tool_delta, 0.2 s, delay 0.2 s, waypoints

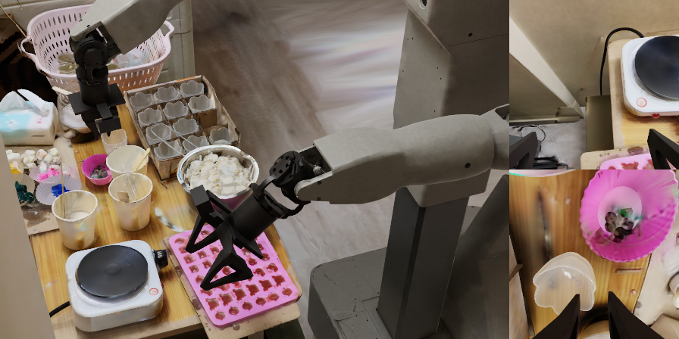R -315 1104 1318, 0 100 -1, -92 0 -39, 22. L -86 1007 875, -72 62 -31, -29 14 95, 89. Base. Head -9 58. Camera 1173, 0 68 74, 100 0 0

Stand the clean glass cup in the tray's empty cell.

R501501515501500500498 L500500501500500500500 B500499500 E500501
